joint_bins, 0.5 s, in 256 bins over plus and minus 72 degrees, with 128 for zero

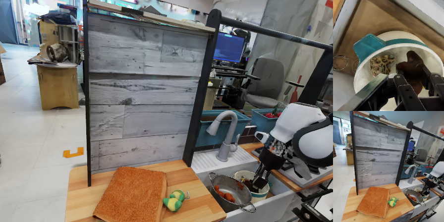R joints -32 73 18 -98 -41 165 -22, 565 -65 70, 4 13 -99, -58 81 9, 30. Camera 256 483 525, 84 -38 -37, -36 -92 14

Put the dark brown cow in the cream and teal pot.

129 128 127 128 129 128 127 0
